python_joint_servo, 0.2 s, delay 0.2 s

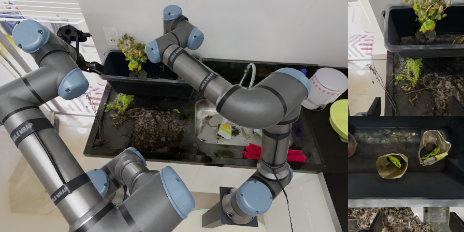R joints -47 -114 -69 -86 90 42, 581 51 268, 0 0 -100, 0 -100 0, 87. L joints -45 -52 -109 -86 70 42, 372 359 443, 50 2 -86, -2 -100 -3, 87. Camera -159 -3 993, 54 3 -84, 7 -100 1
right.servo_j([-0.820, -1.996, -1.211, -1.501, 1.572, 0.741])
right.gripper.move(0.087)
left.servo_j([-0.787, -0.911, -1.908, -1.494, 1.223, 0.734])
left.gripper.move(0.087)

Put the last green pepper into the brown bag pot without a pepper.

finish()
